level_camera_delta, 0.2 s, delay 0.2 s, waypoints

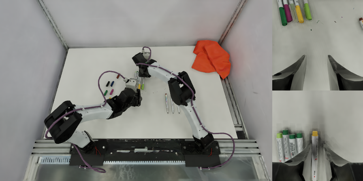R 30 931 648, 7 80 60, 100 -1 -10, 22. L -20 873 442, 41 54 73, 91 -24 -33, 34. Camera 949, -3 87 49, 100 3 0

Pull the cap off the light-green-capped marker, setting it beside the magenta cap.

R501500499499499500497 L500500500500501500500
